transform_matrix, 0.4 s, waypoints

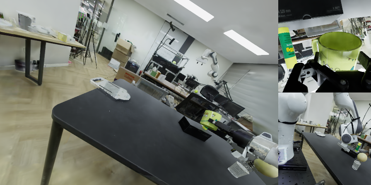R 670 12 174, 83 49 -28, -44 87 21, 83. Camera 120 479 306, 93 2 -36, 20 -85 48
matrix: -0.349 -0.442 0.826 0.670 0.044 0.873 0.486 0.012 -0.936 0.206 -0.285 0.174; gripper: 0.083

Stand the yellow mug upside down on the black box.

matrix: -0.224 -0.487 0.844 0.677 -0.098 0.873 0.478 0.001 -0.970 0.024 -0.243 0.184; gripper: 0.042
